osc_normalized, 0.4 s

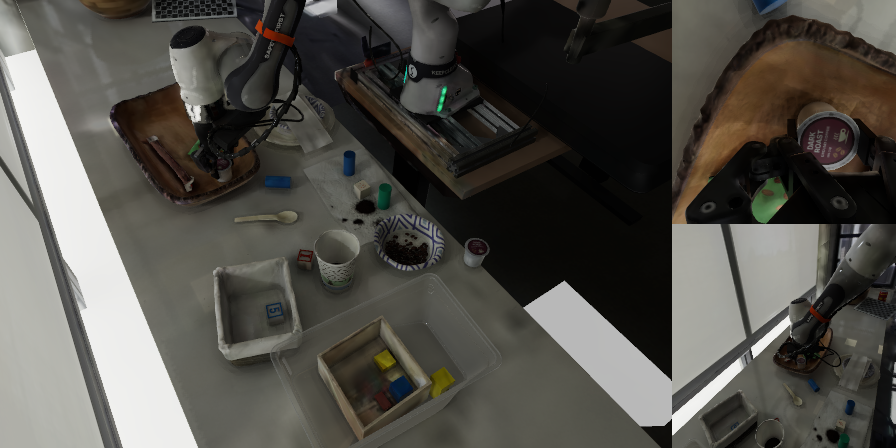R 583 -31 44, -2 -2 -100, 89 46 -3, 49. Camera 805 874 871, -33 -56 -76, -86 51 0

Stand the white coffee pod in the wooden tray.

[-0.001, 0.002, -0.002, -0.001, -0.001, 0.004, 0.80]
